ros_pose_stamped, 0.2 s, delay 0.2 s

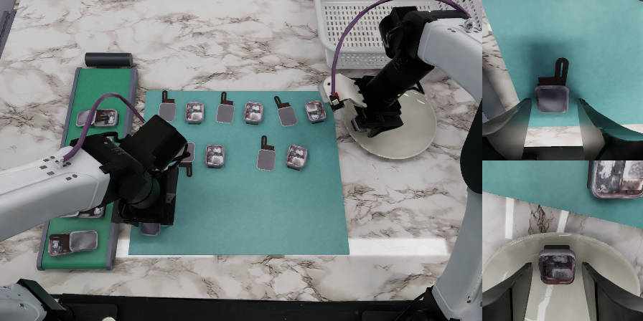R 395 -245 25, -12 34 -93, 96 27 -2, 55. L 186 163 18, 16 0 -99, -2 -100 0, 52. Camera 7 3 704, 40 0 -92, 2 -100 1
right_pose: {position: {x: 0.3950, y: -0.2446, z: 0.0246}, orientation: {x: -0.595, y: -0.782, z: -0.103, w: 0.153}}
right_gripper: {position: 0.0545}
left_pose: {position: {x: 0.1857, y: 0.1634, z: 0.0177}, orientation: {x: -0.997, y: 0.010, z: -0.079, w: 0.001}}
left_gripper: {position: 0.0518}

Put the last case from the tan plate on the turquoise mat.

right_pose: {position: {x: 0.3962, y: -0.2440, z: 0.0268}, orientation: {x: -0.594, y: -0.784, z: -0.101, w: 0.153}}
right_gripper: {position: 0.0556}
left_pose: {position: {x: 0.1865, y: 0.1643, z: 0.0147}, orientation: {x: -0.997, y: 0.006, z: -0.080, w: 0.003}}
left_gripper: {position: 0.0521}
